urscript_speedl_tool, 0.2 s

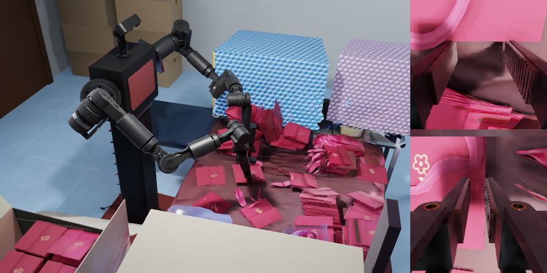R 209 1238 1458, 26 95 19, 9 18 -98, 14. L 190 1247 1600, 0 100 1, -100 0 -8, 49. Camera 1280, 0 56 83, 100 0 0

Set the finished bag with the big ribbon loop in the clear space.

speedl(in_tool([-0.005, 0.026, -0.005, -0.10, 0.06, 0.28]), a=5) # right
rq_move(219) # right
speedl(in_tool([0.021, -0.039, -0.001, 0.00, -0.02, 0.30]), a=5) # left
rq_move(105) # left
